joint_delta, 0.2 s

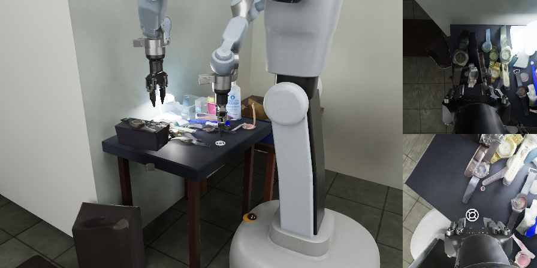R joints 12 74 -89 101 139 -22 60, 279 8 49, 0 -1 -100, 54 -84 0, 48. L joints -37 -57 92 -89 -164 35 -55, 486 146 182, 0 -1 -100, -8 -100 1, 47. Camera -276 1160 592, 45 -80 -40, -87 -49 0

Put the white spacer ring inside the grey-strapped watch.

R498505503498505504504501 L500500500500500500500501
